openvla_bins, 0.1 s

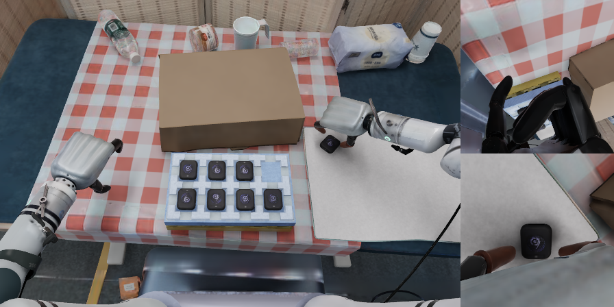R 267 -44 816, -2 50 87, -72 -61 33, 47, tips -5 88 130, -13 126 157, -17 76 90, -33 82 79, -47 83 64. L -258 33 686, 43 31 85, 20 -95 24, 74, tips 30 82 134, 44 144 144, 33 86 79, 49 84 69, 60 88 52. Camera 723, 2 -50 -87

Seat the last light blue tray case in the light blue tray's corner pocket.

128 129 130 128 128 128 133 128 128 128 128 128 128 128 128 128 128 128 128 128 128 128 128 128 128 128 128 128 192 128 128 128 128 128 128 128 128 128 128 128 128 128 128 128
